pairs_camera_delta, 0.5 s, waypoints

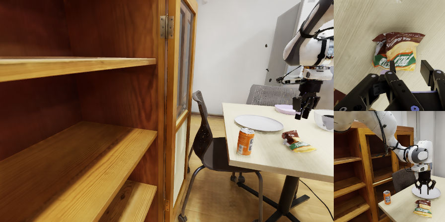R 601 26 724, -2 96 29, 94 -8 32, 43. Camera 385, 0 -95 -31

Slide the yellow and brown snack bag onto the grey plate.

position x=+4 y=+13 z=-4 rotation rx=+1.0 ry=+8.0 rz=+1.8 grip=+1
